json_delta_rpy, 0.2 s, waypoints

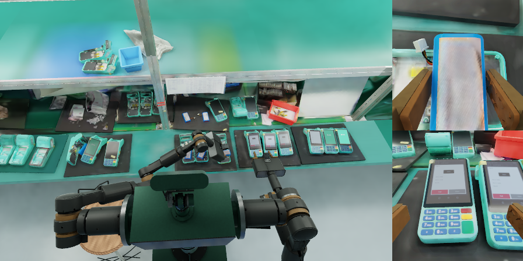R 357 -422 85, 93 1 -36, 1 -100 0, 72. L 386 -221 58, 5 -55 -83, -100 -10 0, 36. Camera -166 -34 1179, 53 -3 -85, -5 -100 0

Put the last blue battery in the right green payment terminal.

{"right": {"position": {"x": 0.0, "y": 0.2, "z": -0.3}}, "left": {"position": {"x": 1.1, "y": 0.8, "z": -3.7}, "rotation": {"roll": 0.2, "pitch": 0.0, "yaw": 0.0}, "grip": 0.36}}
